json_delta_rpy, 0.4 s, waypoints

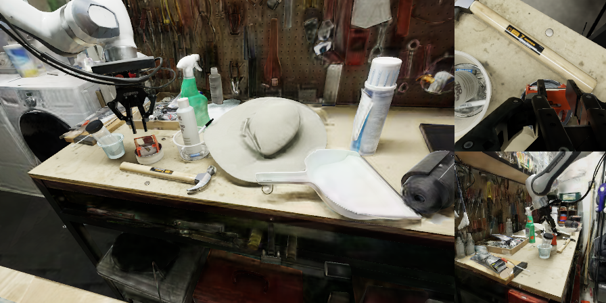R 490 -181 120, -36 -22 -90, -51 86 -1, 28. Camera -19 -615 433, 78 27 -56, 27 -96 -8

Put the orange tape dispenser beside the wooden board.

{"arm": {"position": {"x": 23.9, "y": 13.2, "z": 2.0}, "rotation": {"roll": 0.1, "pitch": 0.6, "yaw": -0.6}, "grip": 0.97}}
